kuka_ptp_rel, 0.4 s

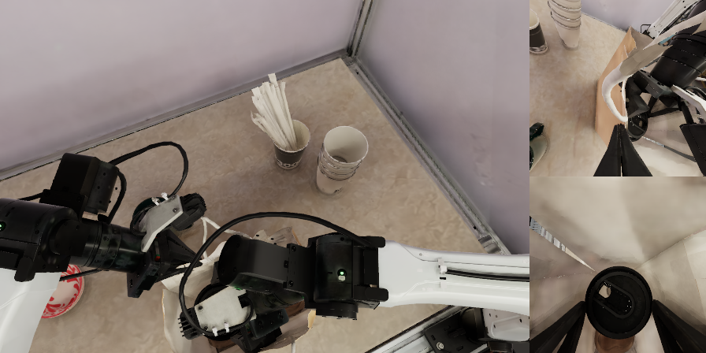R joints 59 105 95 -44 -13 -28, 218 31 190, 10 59 -80, 99 -3 11, 86. L joints -34 127 138 -92 48 44, 293 52 247, -34 -67 -66, -90 3 43, 2. Camera 153 -1 762, 39 -18 -90, -42 -91 0

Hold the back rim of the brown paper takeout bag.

R: PTP_REL {A1 -0.21, A2 0.14, A3 0.18, A4 -0.18, A5 -0.19, A6 -0.17}
R: GRIP(81.1)
L: PTP_REL {A1 -0.04, A2 -0.74, A3 -1.40, A4 0.71, A5 -0.02, A6 -0.06}
L: GRIP(0.0)
